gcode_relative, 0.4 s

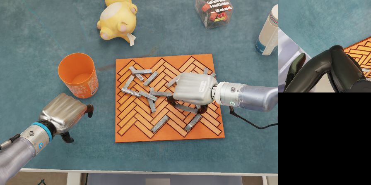R 346 -70 49, -37 11 -92, 28 96 0, 61, tips -37 89 119, -51 138 131, -52 80 88, -62 79 67, -76 79 55. L 264 219 90, -17 -29 -94, 86 -51 0, 71, tips 23 83 127, 39 142 134, 41 76 89, 54 80 72, 68 78 57. Camera -3 -3 862, 44 8 -90, 5 -100 -6

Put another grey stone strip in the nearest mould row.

T1 G91 G1 X-28.5 Y-49.9 Z-10.3 A0.1 B0.5 C-16.9 S42.5
T2 G91 G1 X0.0 Y0.0 Z0.0 A0.0 B0.0 C0.0 S76.7
